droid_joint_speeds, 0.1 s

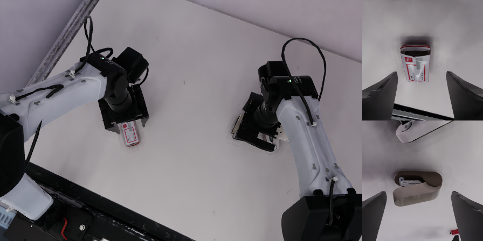R joints 26 140 125 -77 0 115, 424 -65 42, -3 -1 -100, -100 -2 3, 87. L joints -10 105 69 -55 -1 -51, 292 228 41, 1 2 -100, 65 -76 -1, 62. Camera 143 11 759, 29 12 -95, 40 -92 1

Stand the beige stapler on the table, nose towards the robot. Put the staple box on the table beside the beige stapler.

[0.00, 0.02, -0.08, 0.08, 0.00, 0.00, 0.08, 0.01, 0.03, -0.07, 0.09, 0.02, 0.01, 0.34]
